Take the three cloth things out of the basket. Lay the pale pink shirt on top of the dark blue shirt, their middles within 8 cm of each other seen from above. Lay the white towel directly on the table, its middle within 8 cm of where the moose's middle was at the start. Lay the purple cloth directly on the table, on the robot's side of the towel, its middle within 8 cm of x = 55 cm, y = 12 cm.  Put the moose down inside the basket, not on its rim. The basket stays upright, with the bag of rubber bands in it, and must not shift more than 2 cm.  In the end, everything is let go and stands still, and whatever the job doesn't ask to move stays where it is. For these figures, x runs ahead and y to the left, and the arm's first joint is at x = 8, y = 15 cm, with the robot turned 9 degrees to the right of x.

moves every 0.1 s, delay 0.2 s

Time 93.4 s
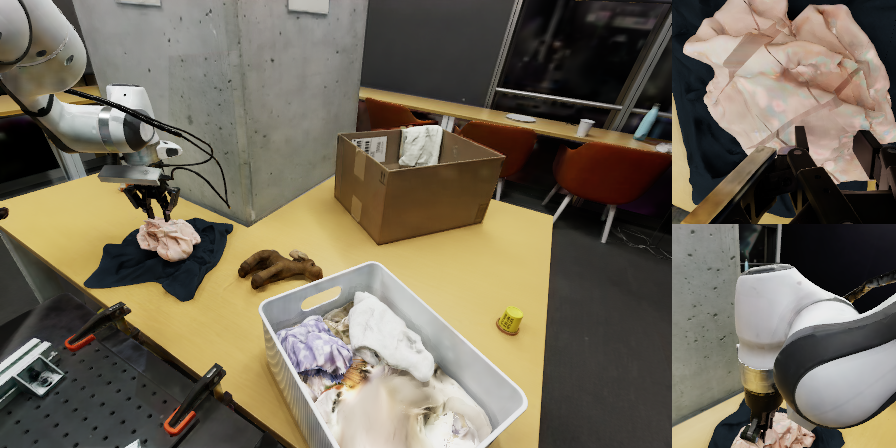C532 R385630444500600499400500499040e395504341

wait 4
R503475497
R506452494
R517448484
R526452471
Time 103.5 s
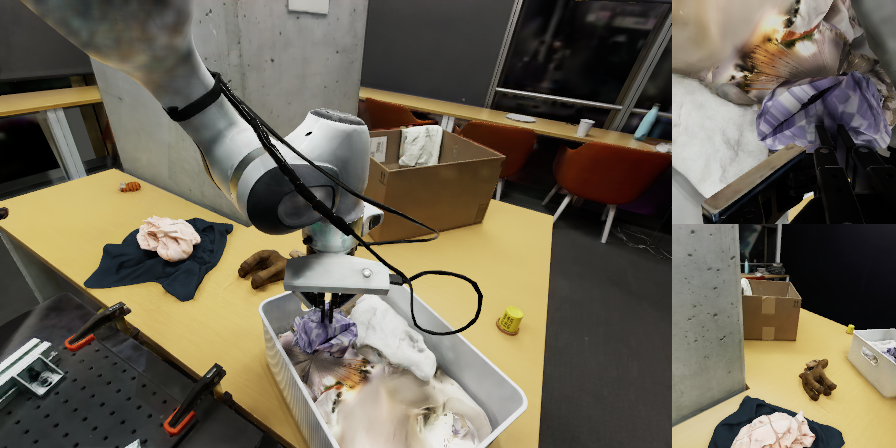C532 R505611349501600501400501499010e430474295

R490495493
R491495494
R493493496
R495492497
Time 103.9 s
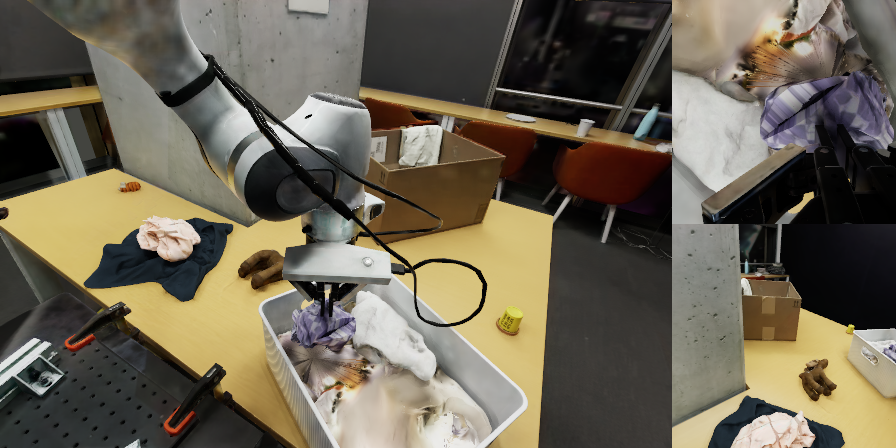C532 R504610348500600501400501499009e428473294

R497493498
R498495499
R499498499
hold
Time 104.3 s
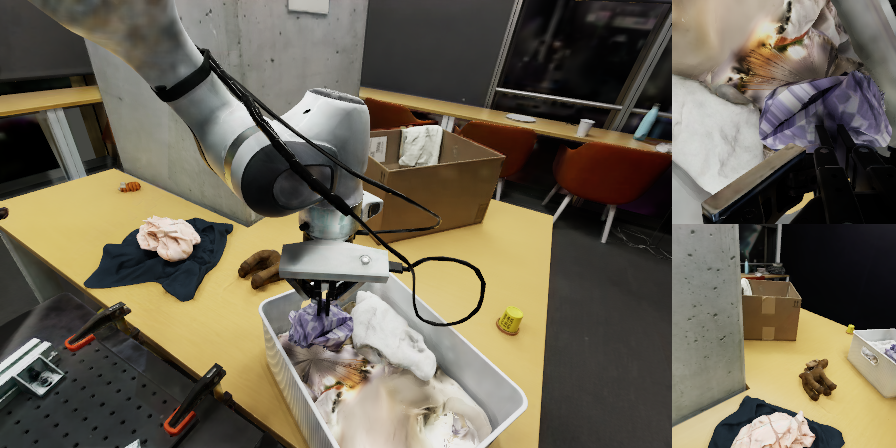C532 R503609347500600500400500499010e427472293

hold
R501502501
R501501501
R501501502
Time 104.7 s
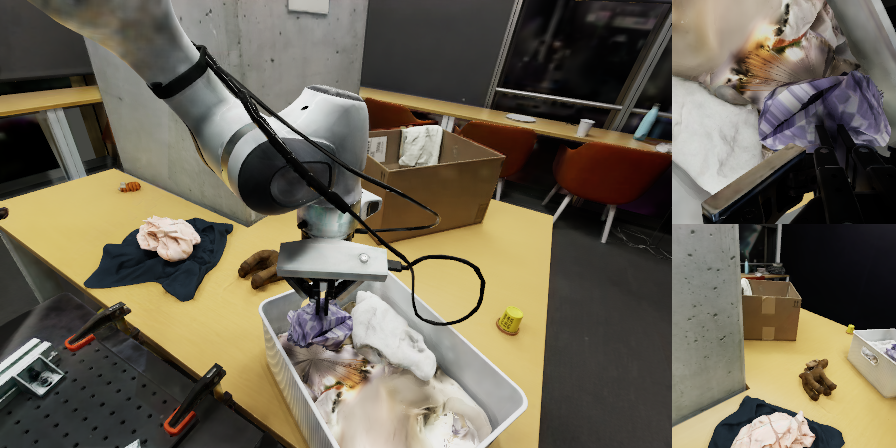C532 R502608347500600500400500499010e426471292

R501501502
R501501502
R502501501
R502501501
R502501501
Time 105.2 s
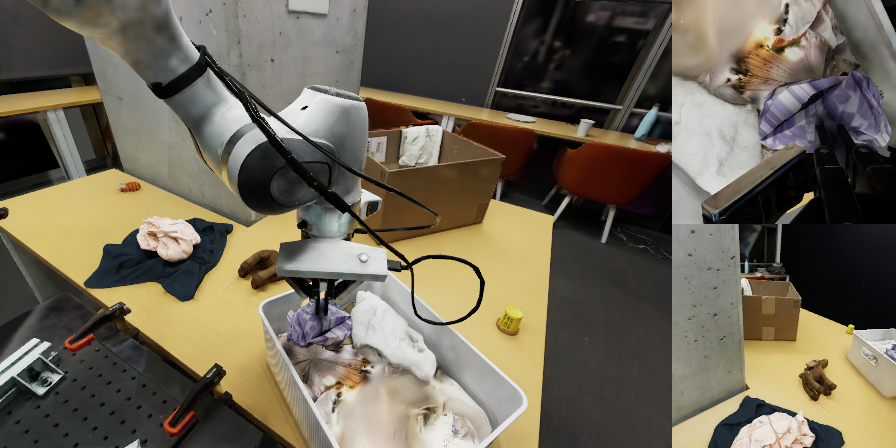C532 R502608347500600500400500499010e426471292

R502501501
R502501501
R499477502500497500490
R497452503500493500490
R483436508500488500490
R470427511500485500490
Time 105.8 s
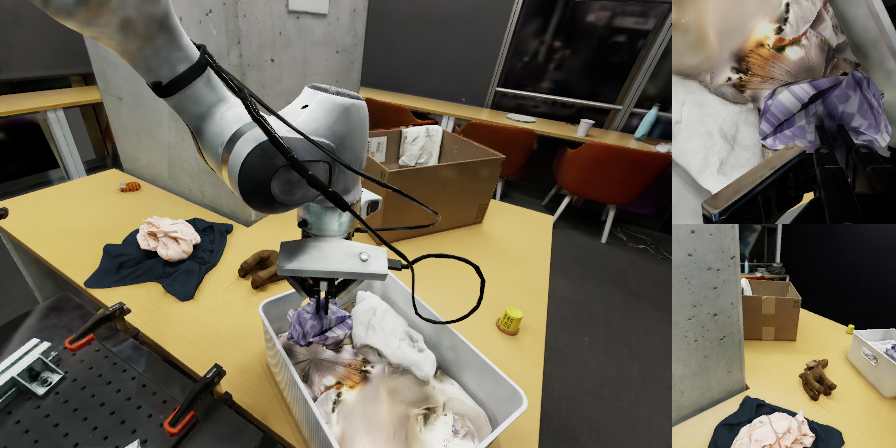C532 R502606348499600500400499498010e424470291

R457443513500486500490
R450463513499488500490
R447482511499489500490
R446495510499490500490
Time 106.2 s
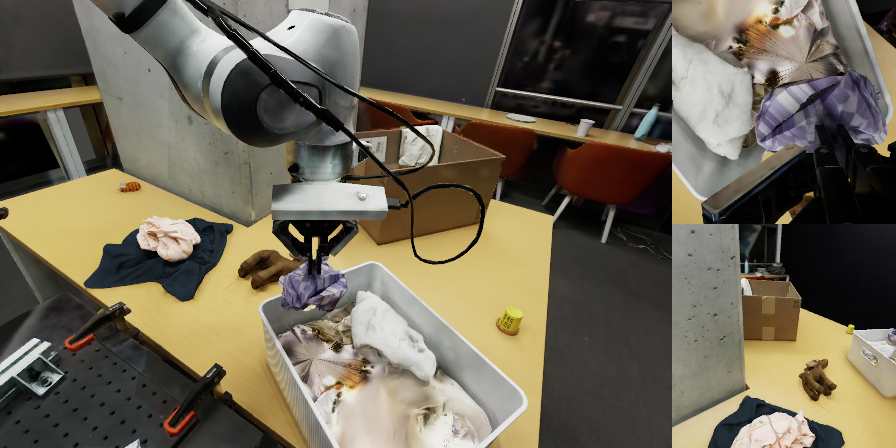C532 R496589353500600501401500487010e416465288

R448499510499490500490
R450499511500491500490
R452500513500492499490
R453502514501492499490
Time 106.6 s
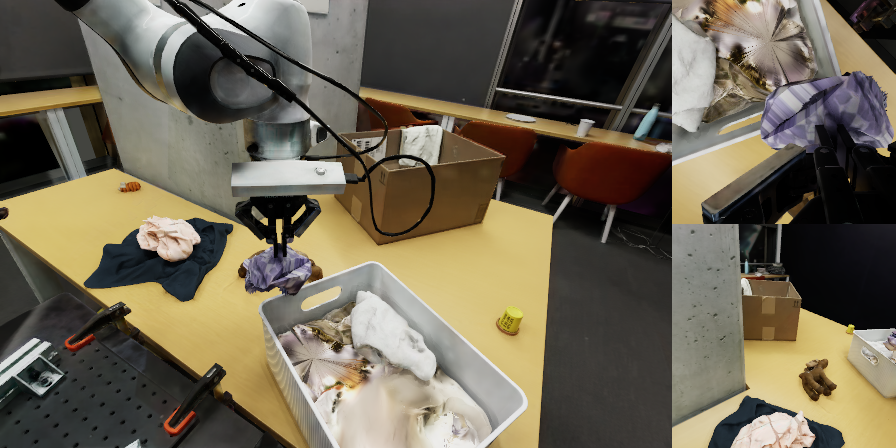C532 R480587359499600499403499476010e408462286

R454504514501492499490
R456511514501493498490
R458517514502493498490
R461521513502493498490
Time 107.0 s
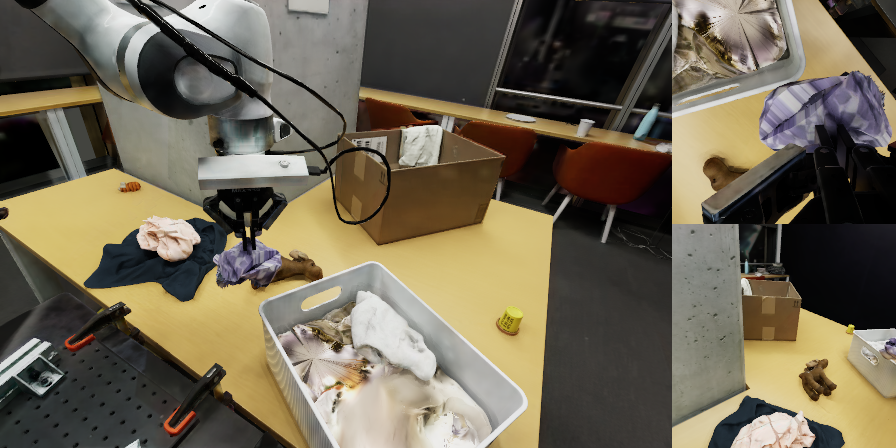C532 R468588363498600498405497468010e404461285

R464527512501493498490
R468532511501493498490
R471537512501493498490
R475542511501492498490
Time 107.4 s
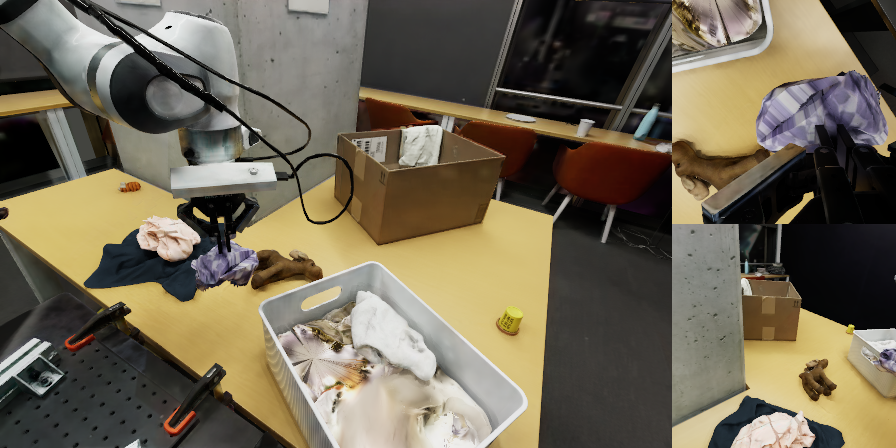C532 R455594367498600499408498461010e403461287

R478545511501492498490
R480546511500492498490
R484548510500494498490
R487549509501495498490
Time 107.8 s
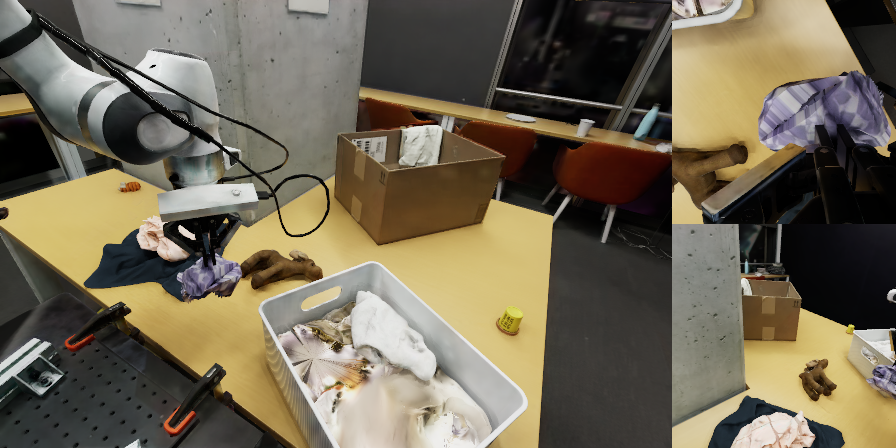C532 R446607370498600499411498454010e407464293

R489550508501497498490
R494552506
R498549504
R501545504
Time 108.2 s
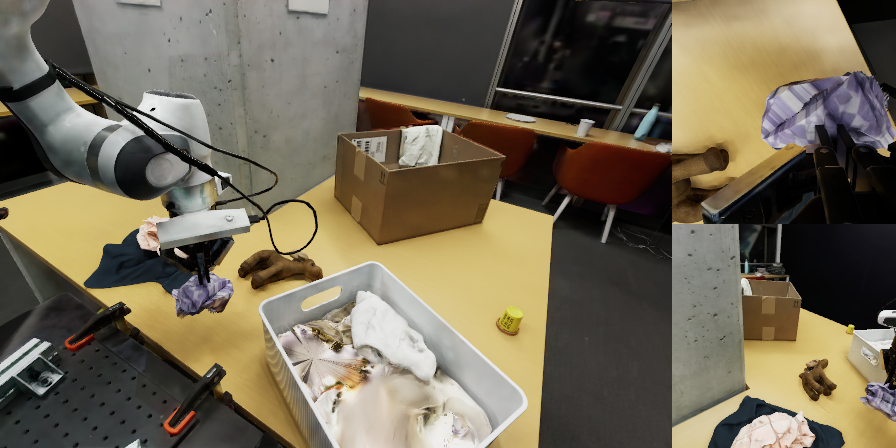C532 R442619372498600499413498451010e412468300

R503538505
R504525506
R504521506
R504517506
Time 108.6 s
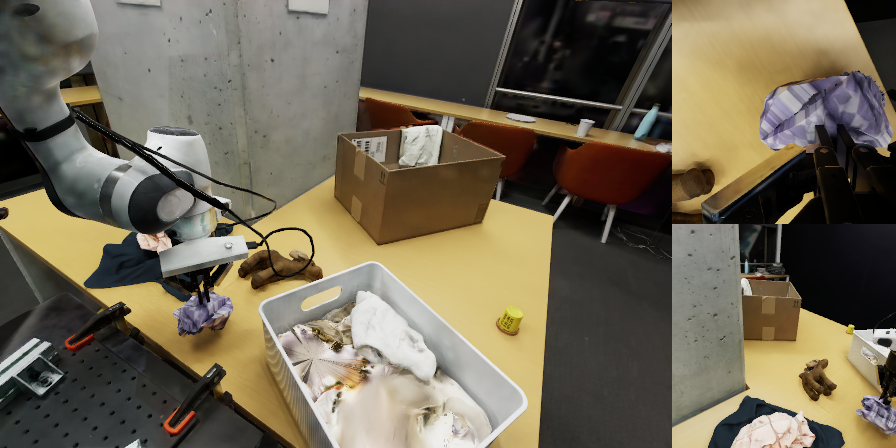C532 R441633371498600499413498451010e418475308

R504516505
R503516505
R503512504
R503512504
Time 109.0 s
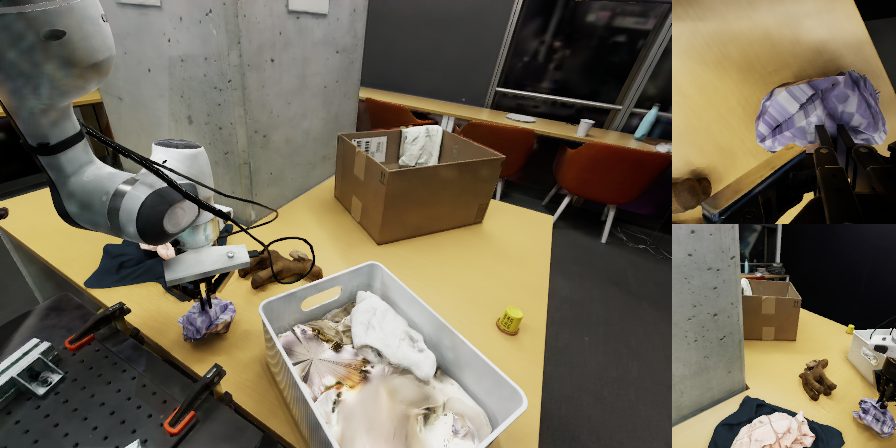C532 R441636372498600499413498451010e420478311

R503512504
R503513503
R503514503
R503512503500498498531
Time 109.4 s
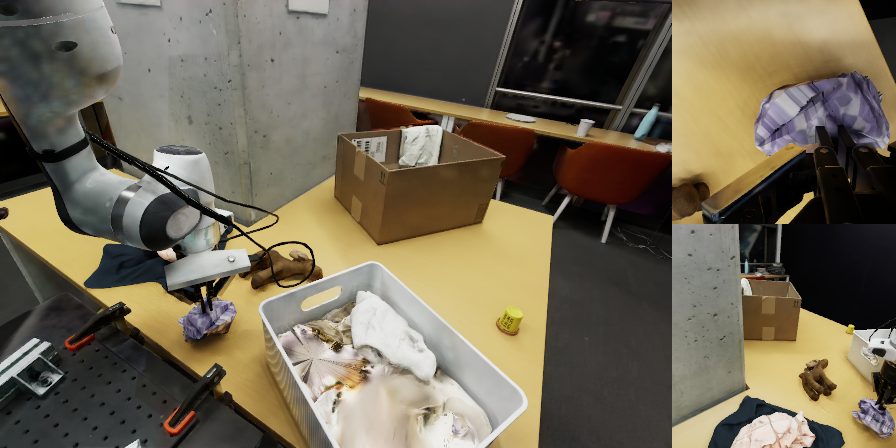C532 R441638372498600499413498451010e421479312

R503509503500498498531
R503508503501498498530
R502508502500498498521
R501508501500498498512
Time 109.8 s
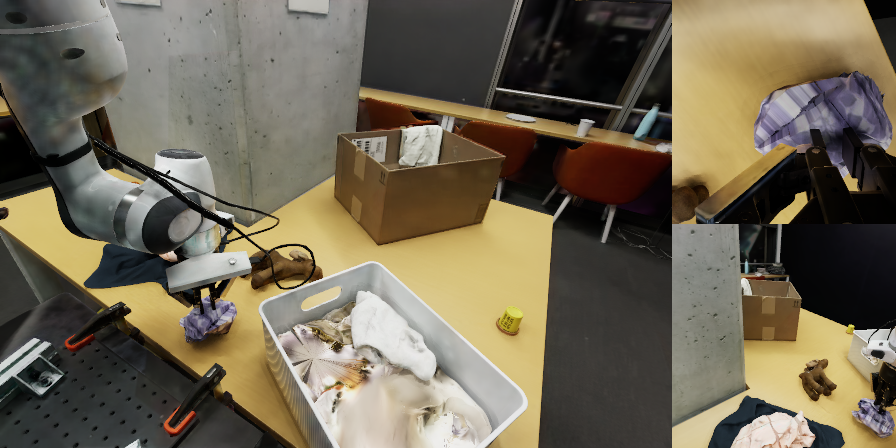C532 R441640373498600500413498451028e421480314

R500510497
R499509497
R499506498
R499505498
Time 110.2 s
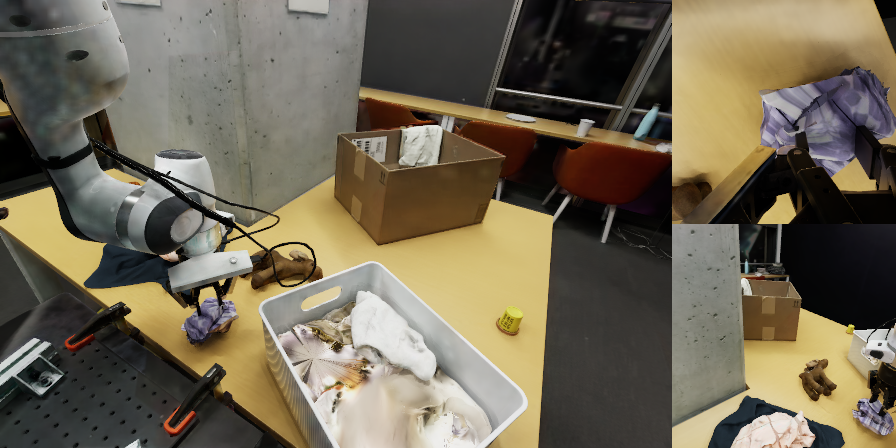C532 R442640373500600500413500450040e421481314

R499504497
R499504497
R499504497
R498504497
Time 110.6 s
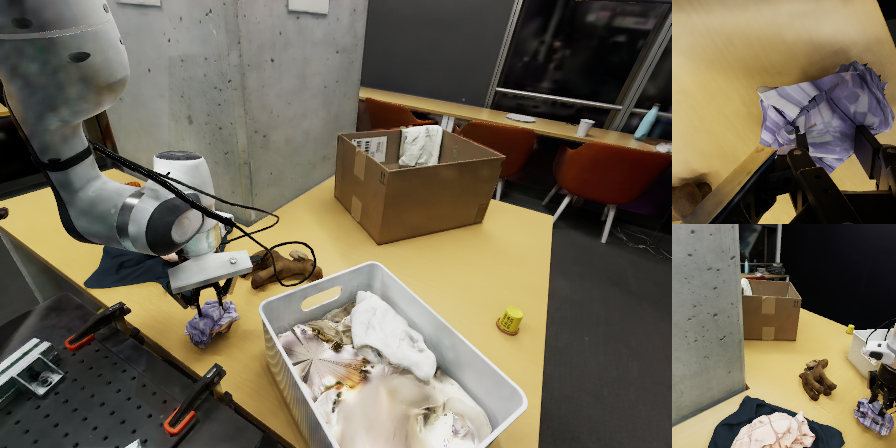C532 R442641373501600500414500450040e421481315

R498504497
R498504497
R498504497
R498504497
R498504497
R498504497
R498504497
R498504497
R498504497
R498504497
R498504497
R498504497
R498504497
R499479499
R500455501
R506450513499498501527
R514448525500496501527
R519454531500494501524
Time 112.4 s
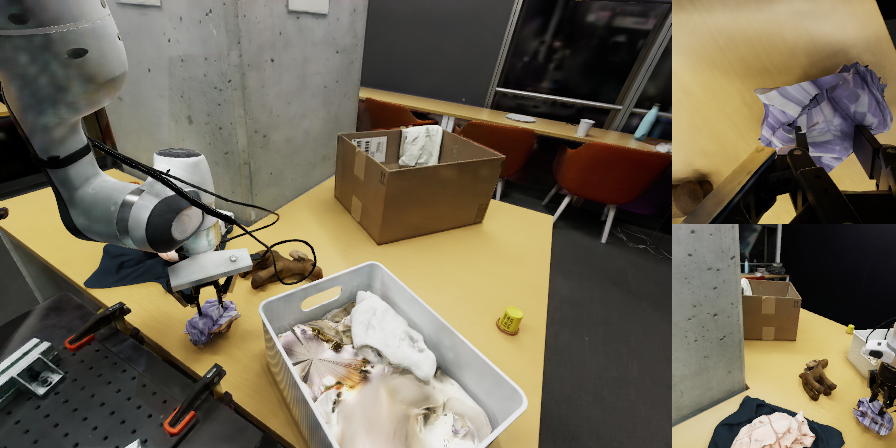C532 R442637375500600499414500450043e420480313

R521468537500492501515
R521479540500492502506
R521488544500491502500
R522494547500491503500
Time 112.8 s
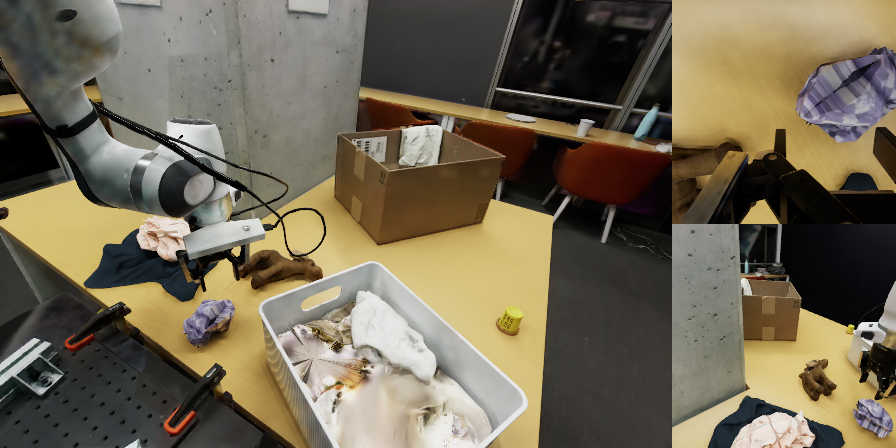C532 R448628383502600500416501445067e420478311

R523497549500491503500
R523497550500491503500
R524496551500491503500
R524495552500491503500
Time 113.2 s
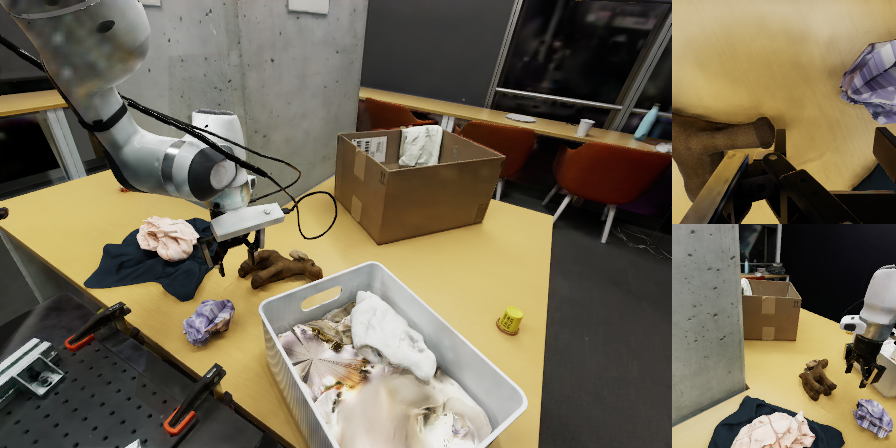C532 R455628396502600499421501438067e423484316

R524494552500491502500
R523493550501491502500
R520493547501492502500
R517492541500492502500
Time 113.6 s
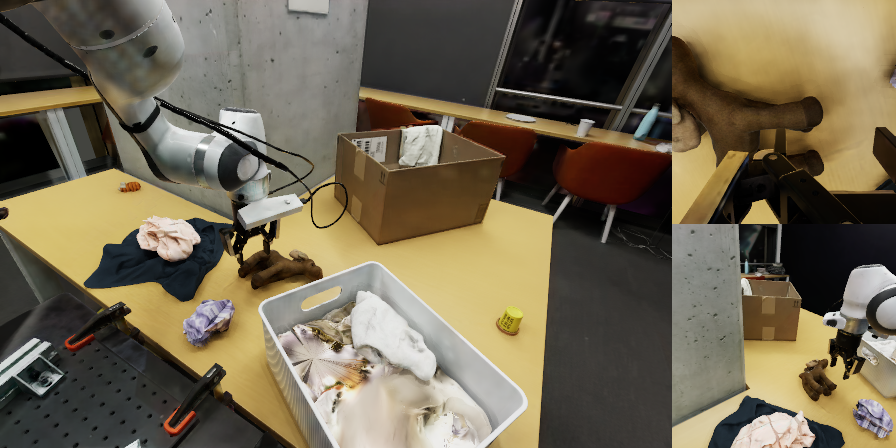C532 R461630409501600499426500433067e427492322

R515491536500493502500
R512490531500494501500
R509488524500495501500
R507487521500496501500
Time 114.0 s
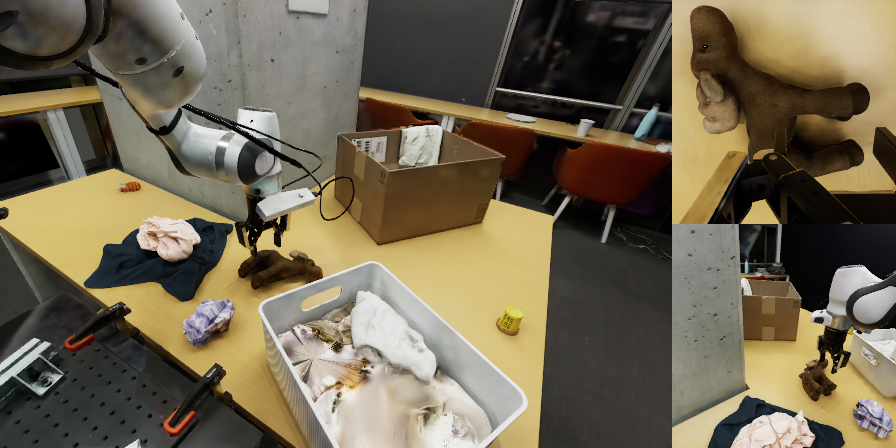C532 R466631417501600499429500430067e430499325

R506486518501496502500
R506485517501496502500
R506485516501496502500
R505485516501496502500
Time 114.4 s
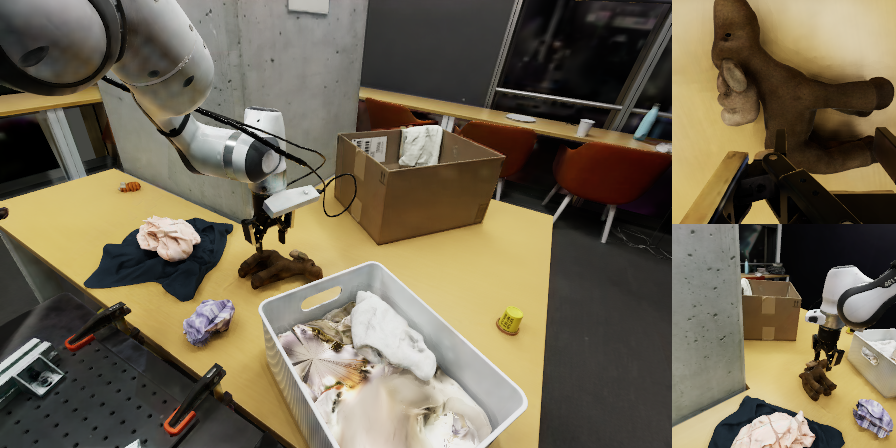C532 R468632421501600499431500428067e430503328

R504485516500496502500
R503485514500497502500
R502485511501497502500
R501485509501497501500
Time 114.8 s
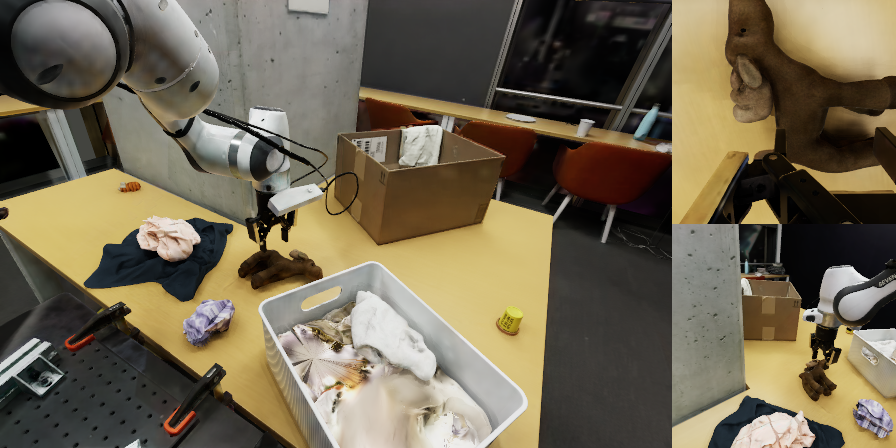C532 R469632424501600499432499427067e431506329

R500484507
R500484506
R500483506
R500485505
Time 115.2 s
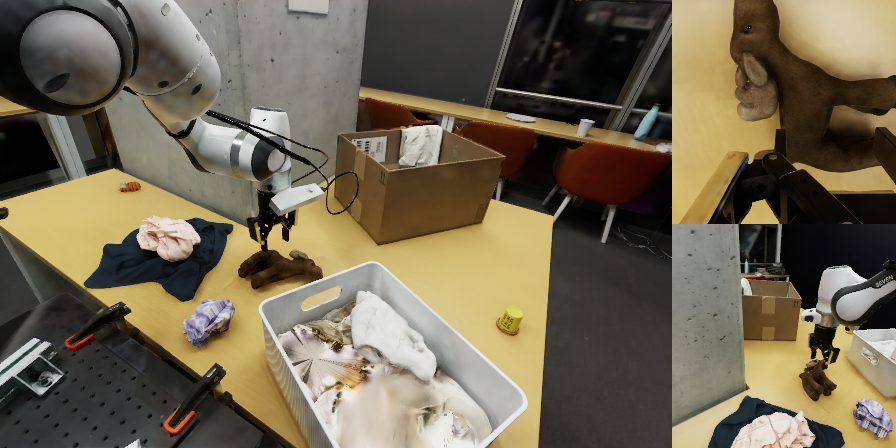C532 R470632425501600499433500426067e431507329

R499488502
R499492499
R499495497
R499498496
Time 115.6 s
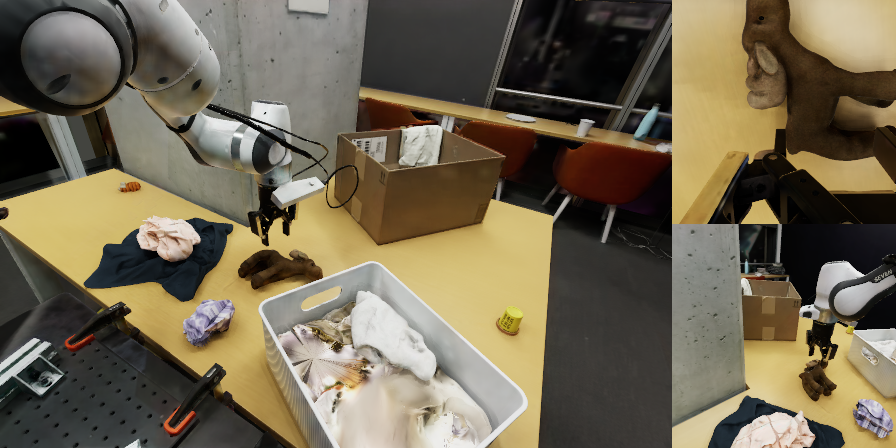C532 R470629427501600499434500425067e431507329

R499499496
R498500497
R497500497
R496500498
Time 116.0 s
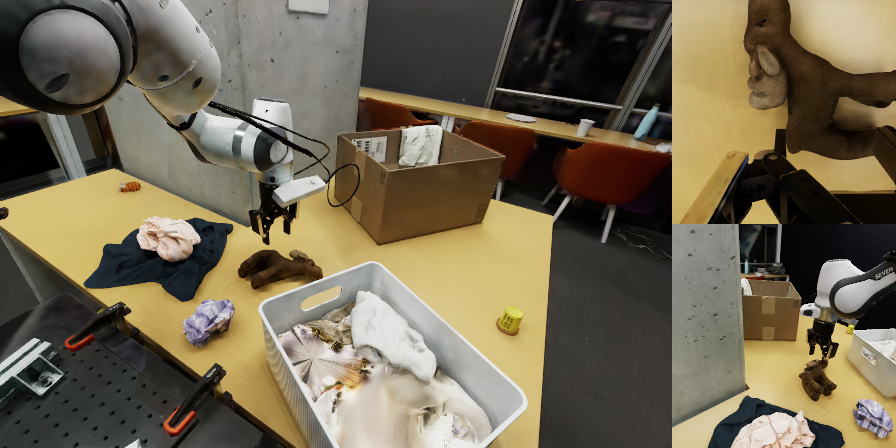C532 R470628427500600499434500425067e431506329

R497500499
hold
hold
hold
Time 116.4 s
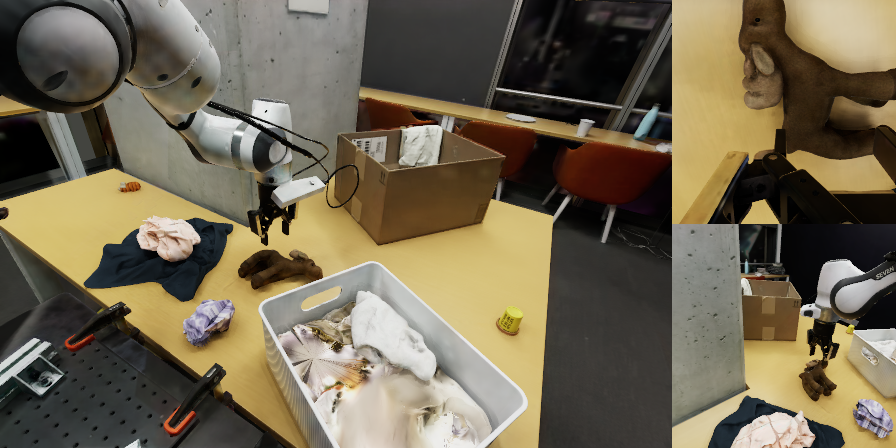C532 R469628426500600499434499425067e431506329

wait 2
R501515503501498500500
R500530506501496500500
R501539508501495500500
R502549509501497500500
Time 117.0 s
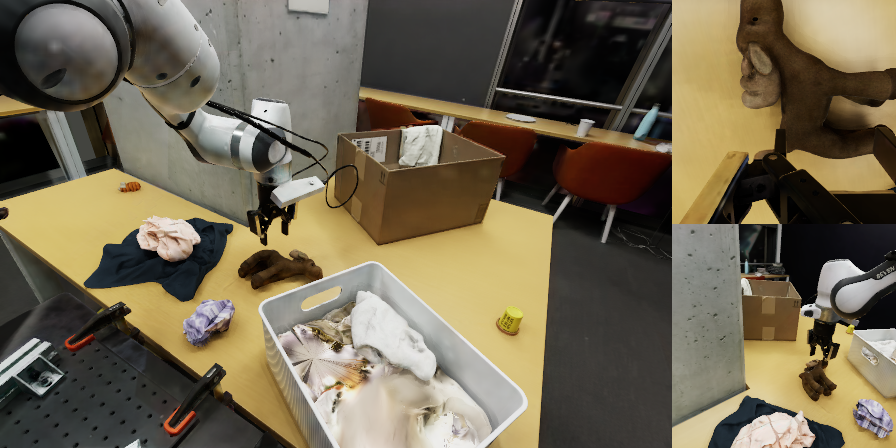C532 R469629426499600499435499424067e431506329

R504553510
R507543511
R509532512501499497500
R510528512501499496500
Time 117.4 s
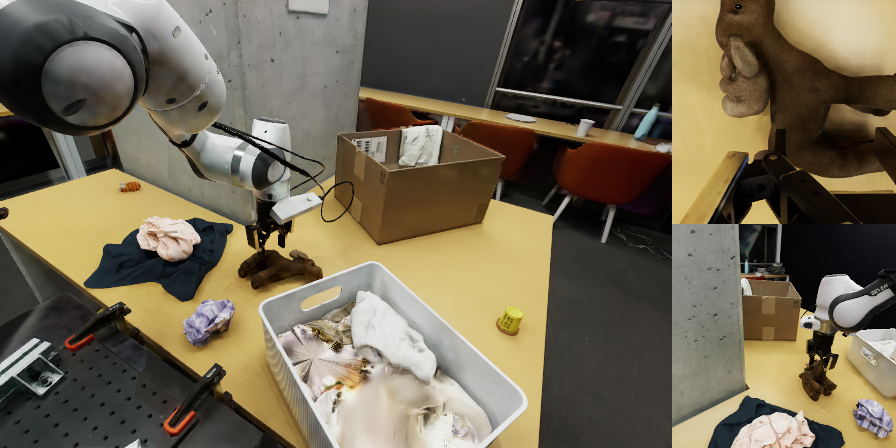C532 R467642425496600498436496423067e433512331

R511528512501499496500
R510527512501498496500
R509527511501498496500
R508525509500498496500
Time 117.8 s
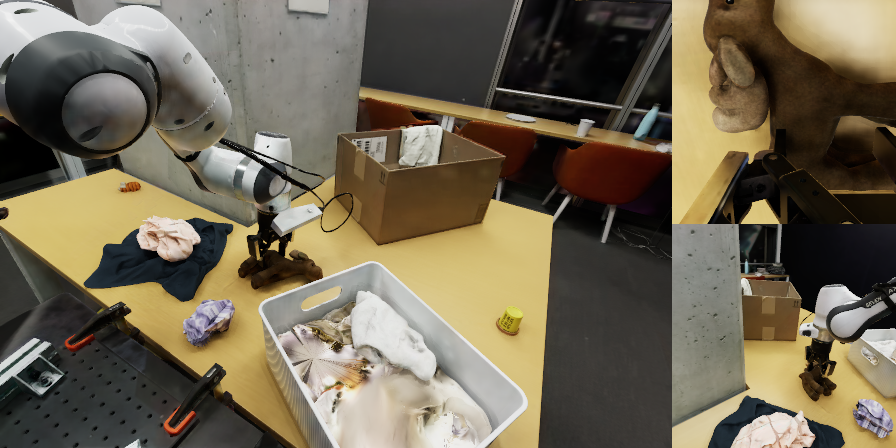C532 R467647425496600499436497423067e434517332

R507523507500499496500
R507519506500499496460
R508515507500499496460
R508511507500499496460
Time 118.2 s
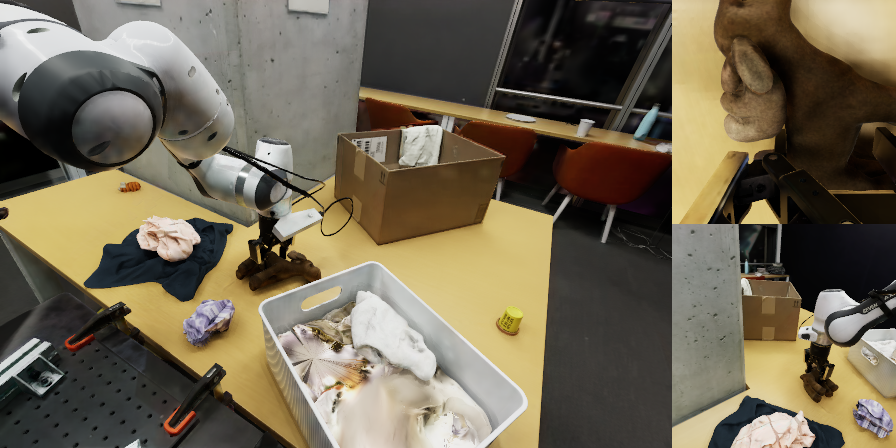C532 R467651426496600500436497423064e434520333

R508510507500499496460
R508510507500499496460
R507510506500499496460
R506509505500500497460
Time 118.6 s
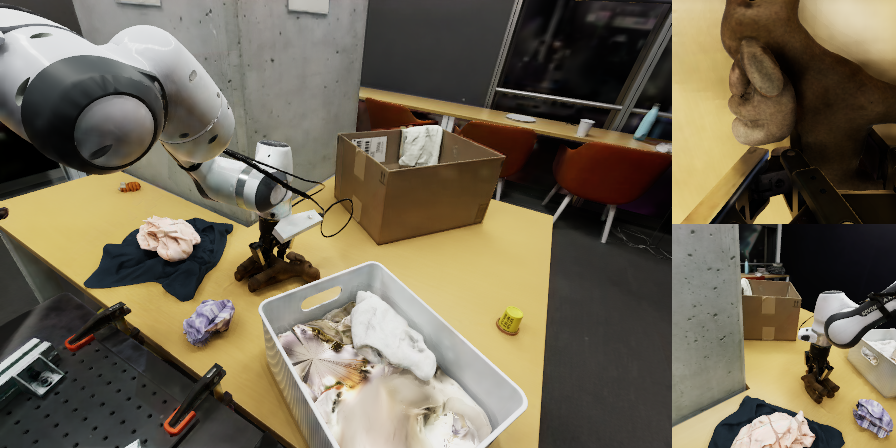C532 R467651426497600500437498423047e434521333

R504509503
R504508501
R503508500
R503508500
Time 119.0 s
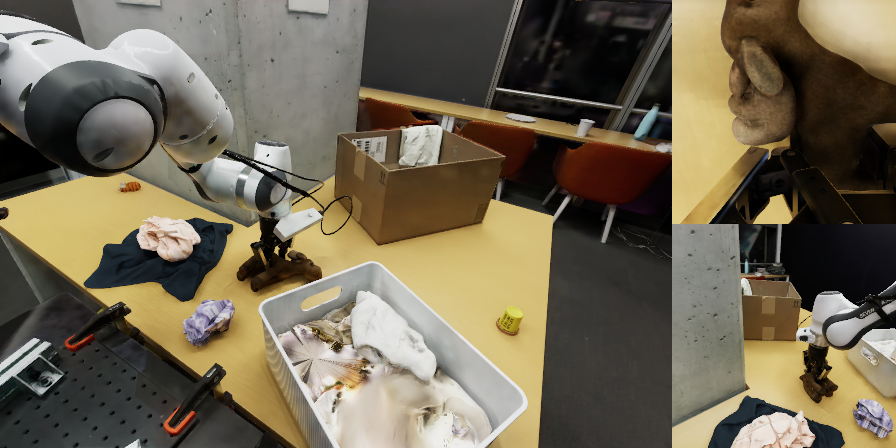C532 R468651428499600500438499422047e433522334

R502483499
R502458499
R502436498
R500417496
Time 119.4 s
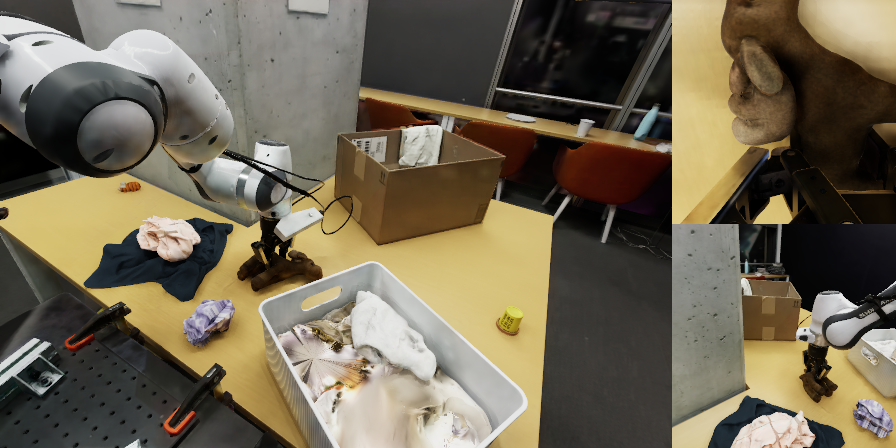C532 R469651428499600500438500422047e433521334

R495431491
R490452486497501502490
R488476483497501503490
R488491483497502504490
